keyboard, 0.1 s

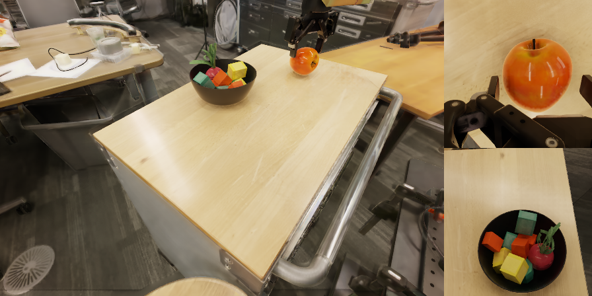R 240 256 647, 1 100 -1, -92 0 -39, 88. Camera 313, -2 70 71, 100 2 0

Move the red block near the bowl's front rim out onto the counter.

> a11 r11 s7 k1
